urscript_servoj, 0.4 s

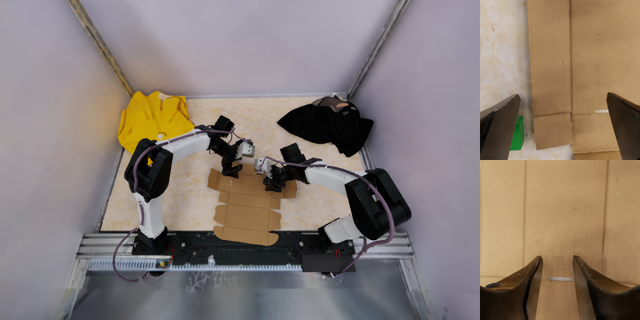R joints 26 85 38 -15 -37 -50, 227 -104 33, 6 71 -70, 100 -9 -2, 33. L joints -32 115 80 -37 39 58, 308 10 48, -14 -66 -74, -99 14 6, 90. Camera -111 -19 855, 49 3 -87, 0 -100 -3
servoj([0.4568, 1.4874, 0.6590, -0.2607, -0.6489, -0.8671]) # right
rq_move(162) # right
servoj([-0.5622, 2.0006, 1.3944, -0.6449, 0.6731, 1.0098]) # left
rq_move(2) # left

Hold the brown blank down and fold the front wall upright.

servoj([0.4544, 1.5195, 0.6078, -0.2180, -0.5963, -0.8464]) # right
rq_move(166) # right
servoj([-0.5769, 2.0343, 1.3604, -0.5724, 0.6512, 0.9755]) # left
